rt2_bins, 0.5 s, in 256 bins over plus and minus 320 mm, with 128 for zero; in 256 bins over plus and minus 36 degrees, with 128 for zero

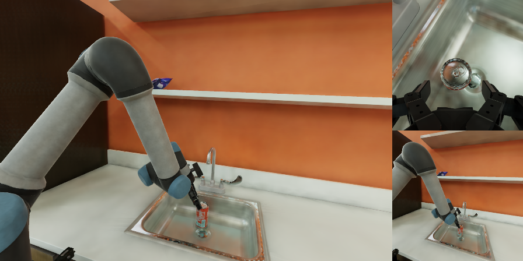R 547 -230 11, 21 -41 -89, -88 -47 1, 78. Camera -131 -408 459, 95 28 -17, 29 -95 5

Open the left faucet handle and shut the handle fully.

0 126 135 138 128 128 128 205
